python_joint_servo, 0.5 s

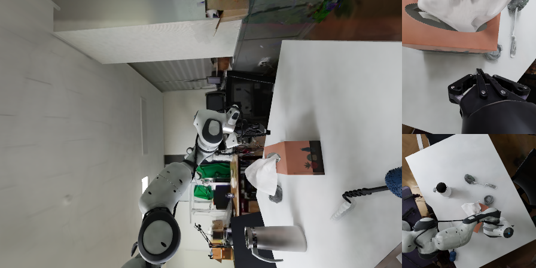R joints -25 65 13 -59 7 119 20, 739 -169 114, 2 29 -96, 68 69 22, 0. Camera 97 -619 368, 82 57 7, 5 6 -100
arm.servo_j([-0.436, 1.143, 0.224, -1.032, 0.129, 2.085, 0.347])
arm.gripper.move(0.000)

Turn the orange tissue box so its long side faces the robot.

arm.servo_j([-0.439, 1.215, 0.246, -0.943, 0.166, 2.051, 0.336])
